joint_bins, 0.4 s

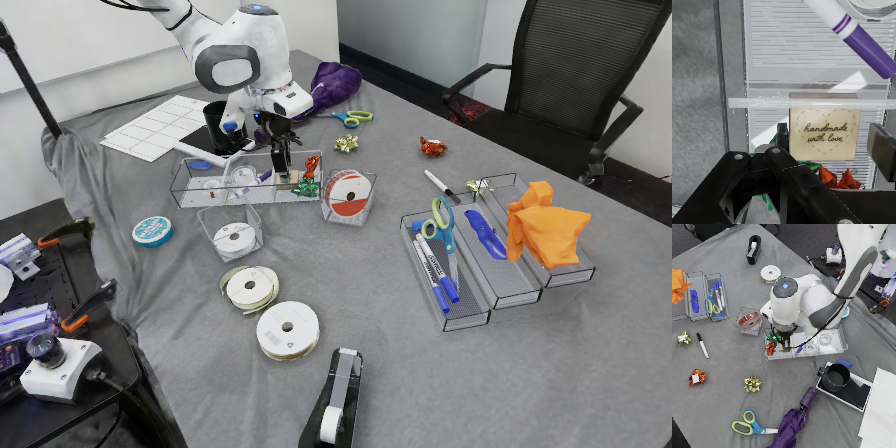R joints 13 38 -15 -111 17 148 21, 617 -14 44, 0 1 -100, 58 81 1, 60. Camera 259 -752 602, 41 62 -67, 80 -59 -6

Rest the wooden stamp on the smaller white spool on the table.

128 132 129 129 129 130 129 174
